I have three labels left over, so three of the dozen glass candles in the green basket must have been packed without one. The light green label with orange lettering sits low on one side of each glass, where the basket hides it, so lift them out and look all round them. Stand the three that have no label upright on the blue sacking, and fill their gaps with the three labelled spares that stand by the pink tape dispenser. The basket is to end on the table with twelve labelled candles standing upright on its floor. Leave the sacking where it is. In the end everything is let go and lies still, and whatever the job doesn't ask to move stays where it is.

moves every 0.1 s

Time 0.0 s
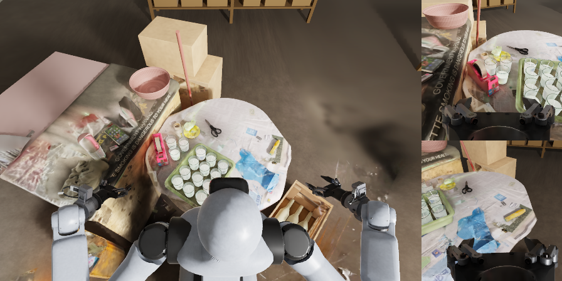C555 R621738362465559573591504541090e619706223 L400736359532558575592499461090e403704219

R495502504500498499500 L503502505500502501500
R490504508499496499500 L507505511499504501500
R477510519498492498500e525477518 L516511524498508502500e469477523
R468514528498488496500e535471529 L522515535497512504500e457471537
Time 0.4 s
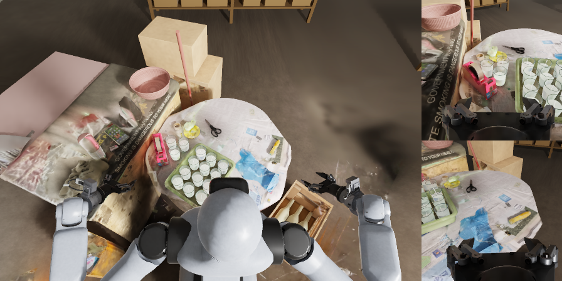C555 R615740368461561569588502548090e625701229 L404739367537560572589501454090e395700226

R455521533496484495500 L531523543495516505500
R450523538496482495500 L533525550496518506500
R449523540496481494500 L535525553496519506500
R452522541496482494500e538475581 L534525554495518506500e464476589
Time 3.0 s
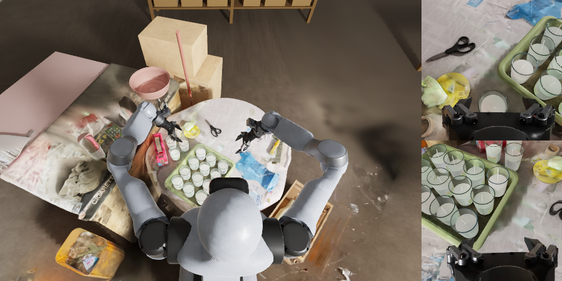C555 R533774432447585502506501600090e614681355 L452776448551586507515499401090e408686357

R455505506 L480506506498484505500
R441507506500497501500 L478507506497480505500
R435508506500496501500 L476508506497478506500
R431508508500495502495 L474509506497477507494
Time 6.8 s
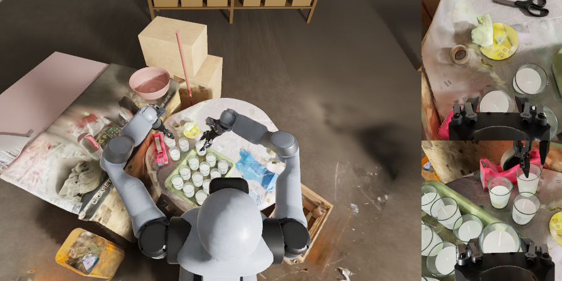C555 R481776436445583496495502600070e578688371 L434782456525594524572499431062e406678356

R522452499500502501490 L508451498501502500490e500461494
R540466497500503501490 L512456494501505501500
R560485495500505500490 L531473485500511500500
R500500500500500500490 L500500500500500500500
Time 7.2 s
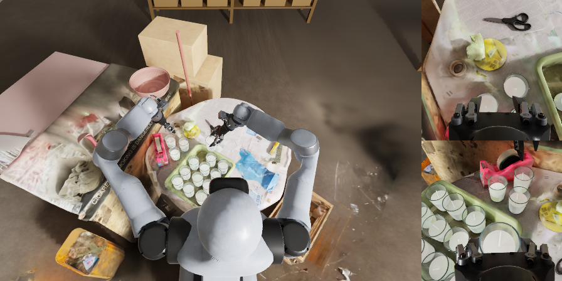C555 R497765435444583498500502600070e592680367 L439767455526594523567500426056e406666354

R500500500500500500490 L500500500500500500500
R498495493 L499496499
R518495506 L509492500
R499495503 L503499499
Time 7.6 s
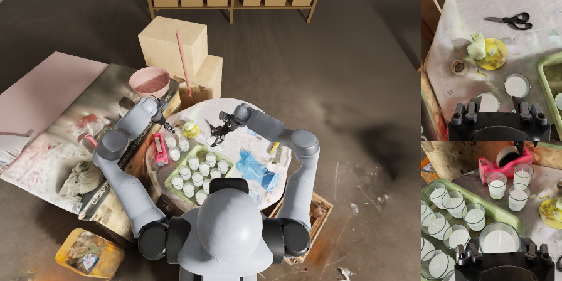C555 R498766435444583498500503600070e592681367 L439767455525594524567501426056e406666354

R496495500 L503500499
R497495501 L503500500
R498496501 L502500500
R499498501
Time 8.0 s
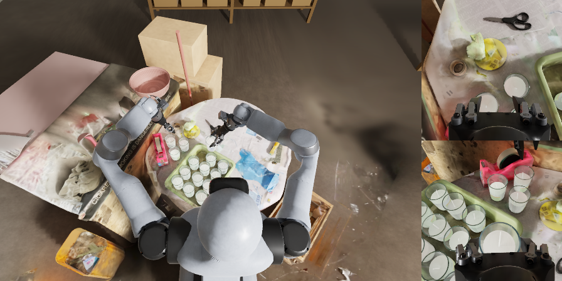C555 R497765435444583498500502600070e592680367 L439767455525594523567501426056e406666354

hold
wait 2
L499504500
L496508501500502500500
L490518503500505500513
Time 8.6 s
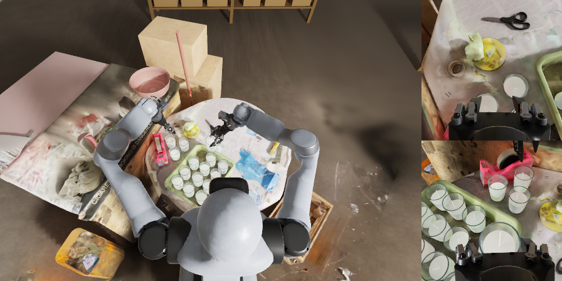C555 R497765435444583498500502600070e592680367 L439770455527594523564500423058e407668355

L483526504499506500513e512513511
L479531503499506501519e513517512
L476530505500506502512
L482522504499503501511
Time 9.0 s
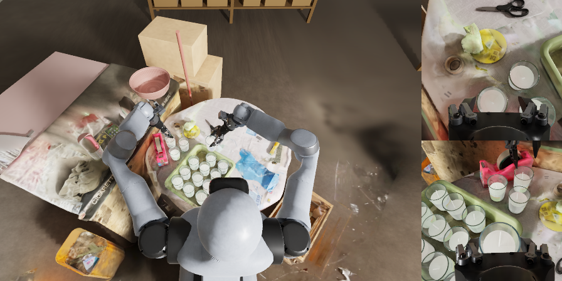C555 R497765435444583498500502600070e592680367 L434779456529594520557499418077e411674359

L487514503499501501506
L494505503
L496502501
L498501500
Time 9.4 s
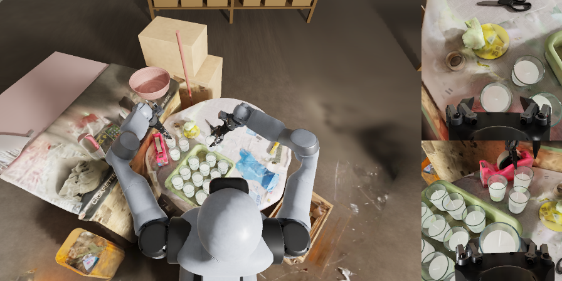C555 R497765435444583498500502600070e592680367 L431783456529594519556499417082e412678360

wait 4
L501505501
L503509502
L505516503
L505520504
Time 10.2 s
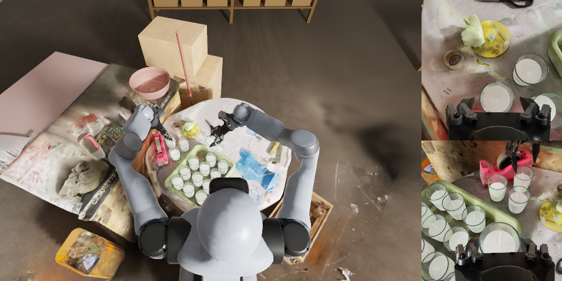C555 R497765435444583498500502600070e592680367 L431788457528594518556499417082e414681361

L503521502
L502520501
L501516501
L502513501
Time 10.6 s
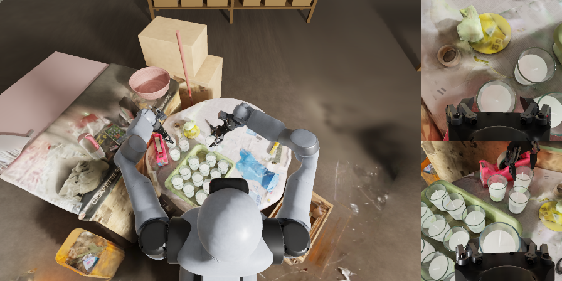C555 R497765435444583498500502600070e592680367 L432796457528594518556499417082e416686363

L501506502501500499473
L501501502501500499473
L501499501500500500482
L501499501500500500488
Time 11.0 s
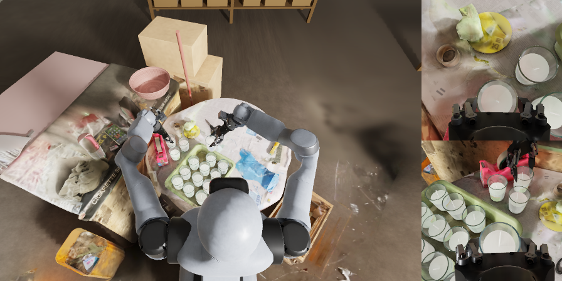C555 R497765435444583498500502600070e592680367 L432797457528594519556500417068e417688363

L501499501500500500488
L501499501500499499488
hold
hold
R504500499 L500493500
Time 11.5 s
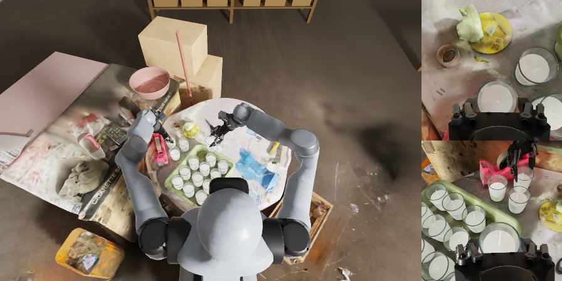C555 R497765435444583498500502600070e593680367 L432797457529594518556499417068e417687363

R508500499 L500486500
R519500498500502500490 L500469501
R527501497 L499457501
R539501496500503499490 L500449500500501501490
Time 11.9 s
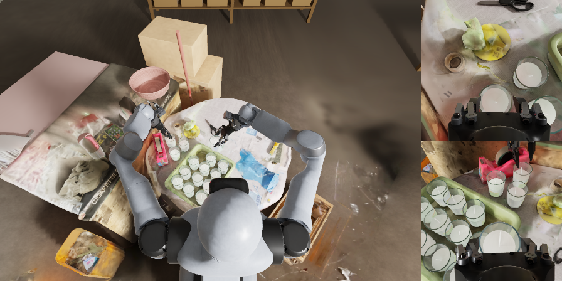C555 R505764435443582500502502600070e598679365 L432783458529594519556499417057e414679361

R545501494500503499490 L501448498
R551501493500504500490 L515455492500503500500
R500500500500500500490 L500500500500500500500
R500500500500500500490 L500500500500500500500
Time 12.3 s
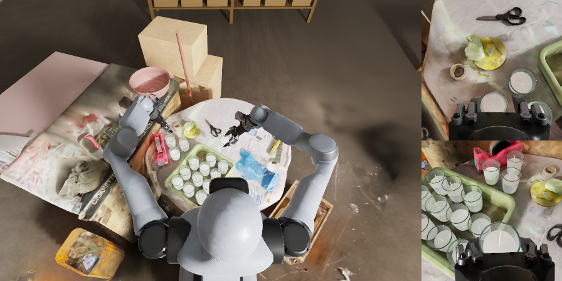C555 R515764434443582501505502600070e607678360 L434772457529594518555499416056e413670359

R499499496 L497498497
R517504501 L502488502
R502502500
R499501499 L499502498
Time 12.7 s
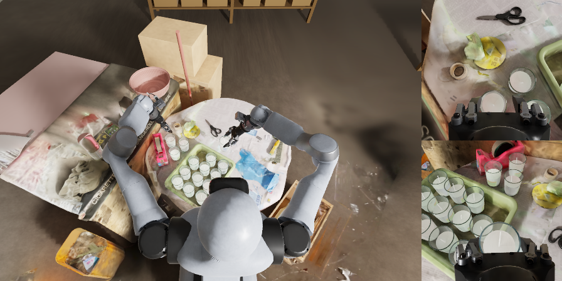C555 R517764434443582502506502600070e607678360 L435770458529594519555500416056e412670359

L499502499
L499502499
L497508499500500500506
L495514499500500500506
L492528499499499500519
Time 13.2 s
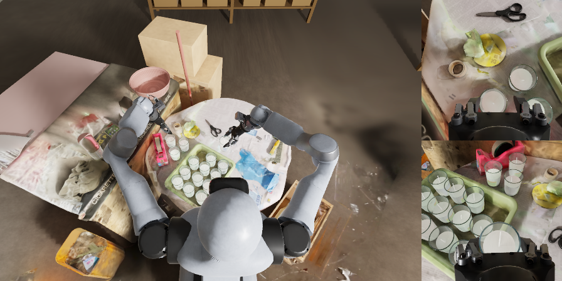C555 R517764434443582502506502600070e607678360 L433774457529594519555500416063e412672359

L490537501499498500516
L493532500500499500516
L496520501500500500509
L499507502500500500505
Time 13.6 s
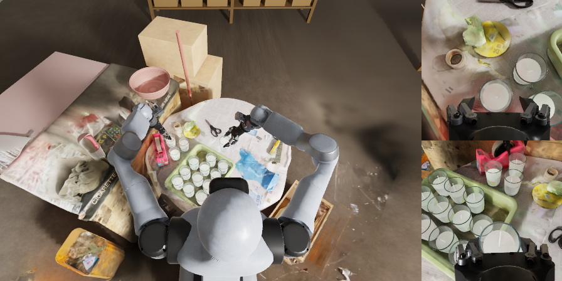C555 R517764434443582502506502600070e607678360 L430785457528594518556499417081e413679361

L501502502
L503500502
L502500502
L502500501
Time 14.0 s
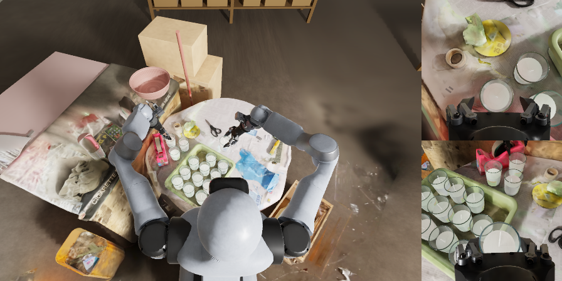C555 R517764434443582502506502600070e607678360 L430786457528594518556499417081e414680361

L502499501
L502499501
hold
hold
hold
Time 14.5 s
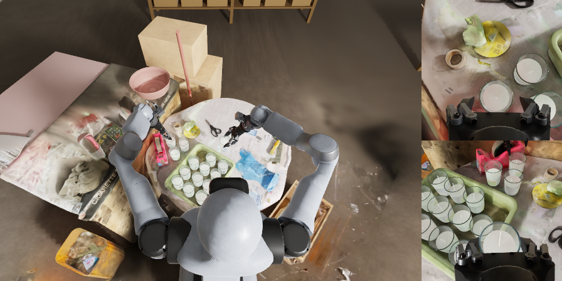C555 R517764434443582502506502600070e607678360 L430786457528594518556499417081e414680361

hold
L502504502
L504508503
L505516503501500499500
L504521504
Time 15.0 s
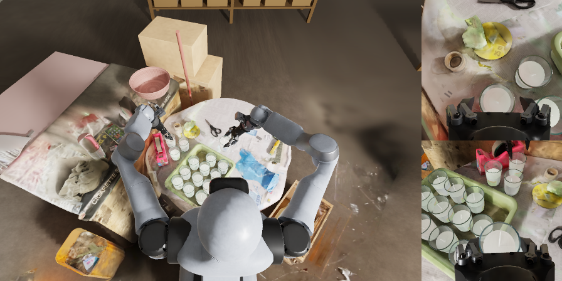C555 R517764434443582502506502600070e607678360 L432788459529594519556500417081e416682362

L502524501
L501522501
L499518500
L499514500
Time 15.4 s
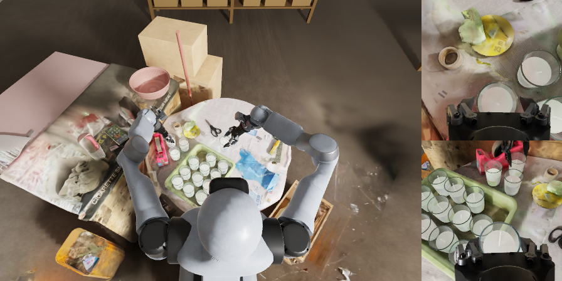C555 R517764434443582502506502600070e607678360 L432797459529594519556500417081e418689364

L499508500500500500474
L500503500500500500474
L500501500500500500482
L500501500500500500488
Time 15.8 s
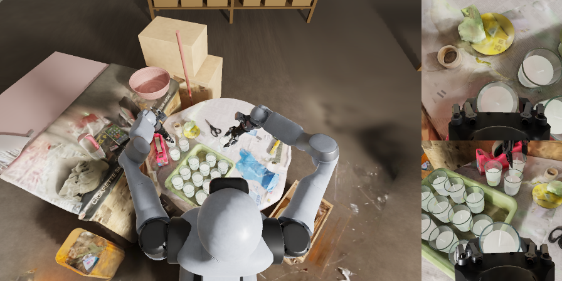C555 R517764434443582502506502600070e607678360 L432799459529594519556500417068e419690364

L500500500500500500488
L500500500500500500488
R503500499 L500494500
R505500499 L500487499
R512500499 L498468500
R517499498500502500490 L496454501
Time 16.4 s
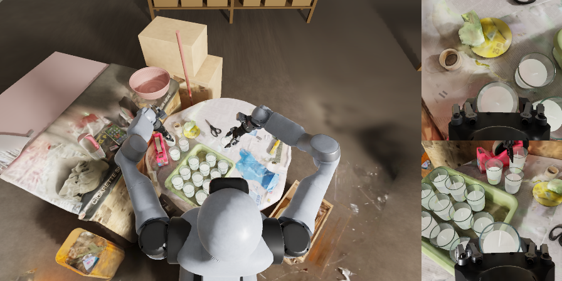C555 R520764433444582502506502600070e609678358 L433791459529594519556499417068e417684363

R525499498 L499443502
R528498497500502500490 L501441500
R535498496500503500490 L514450493500503500490
R538498495501503500490 L526460486500505500490
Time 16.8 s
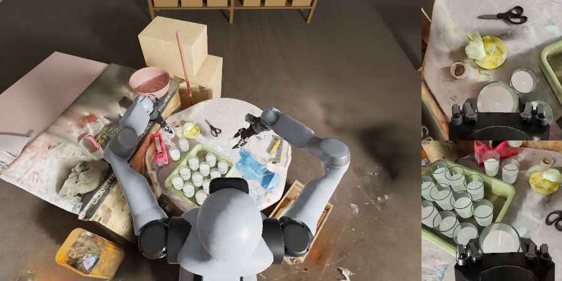C555 R533765432444583504510502600070e616678353 L436770457529594519555499416068e413670359

R541498495501503500490 L546479475500508500490
R541498495500503500490 L557492470500509500490
R541498495500503500490 L566500464499510500490
R540498495500503500490 L567499465500511499490
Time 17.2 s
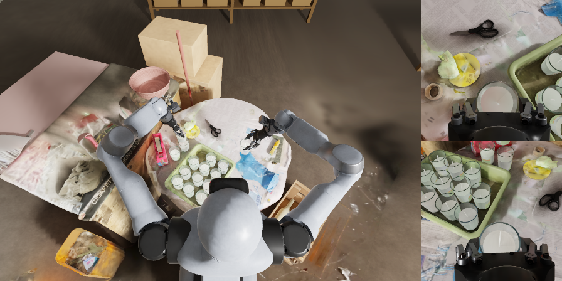C555 R549765430444583506514502599070e624677346 L458767446531594515544500410068e412661356

R532501496 L567497466500511499490
R524505498500502500490 L566498466500510500490
R514509499 L552505473500508500490
R510513499 L537513480500507499490e516495507
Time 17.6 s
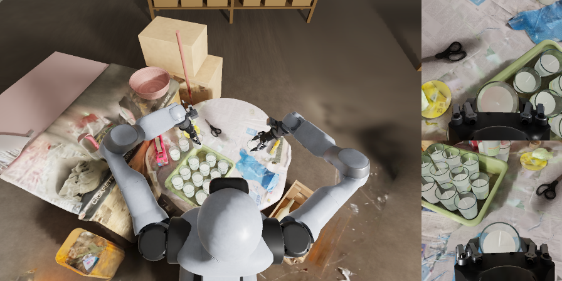C555 R558767429444583507516502599070e628678342 L482768435533594512533500406068e415658357

R504511500 L516517491500503500490e514497506
R503507501 L503517496
R501503501 L498509500
L498503500
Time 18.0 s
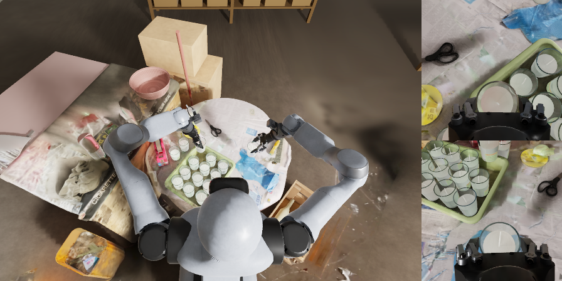C555 R558770429445583507516502599070e628679342 L484774433533594511531500405068e418658359

hold
R501500501
R501500501
R501500501
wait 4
R500506500 L500506500
R500512500 L500512500
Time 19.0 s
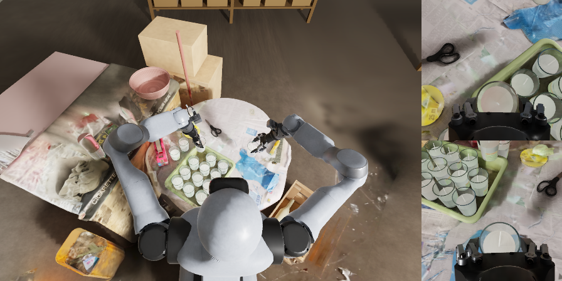C555 R558771429444583508516501599070e628680342 L484774434533594511531501405068e418658359

R501524500 L500525499
R501532500 L500534499
R501537498 L500539498e511518510
R501537499 L500539498e512518510
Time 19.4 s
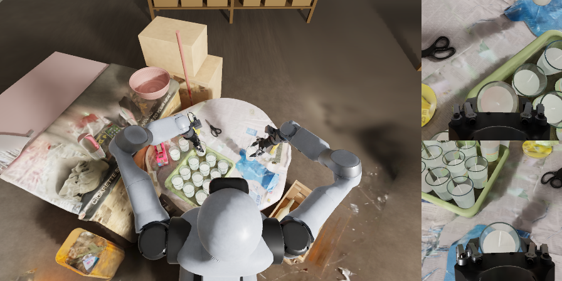C555 R558784429444583508516501599070e626685345 L484787434533594511531500405068e420665362

R501531500 L499532499
R501525500 L499526499
R501516500 L500518500
R501512500 L500514499
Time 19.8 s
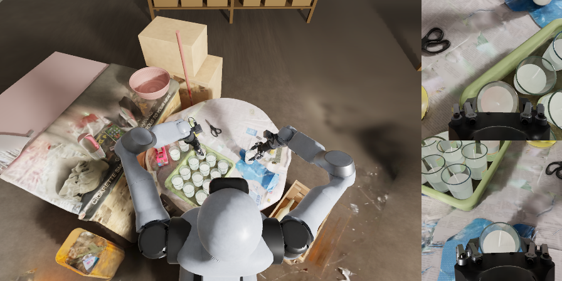C555 R558793429444583507516502599070e624689347 L484796434533594511531500405068e423670364

R501506501501500500514 L500508499499500500515
R501503500500500500514e497494503 L500504499499500500515
R501502499500500499511e497493503 L501501500500500500512
R502501500 L501502498
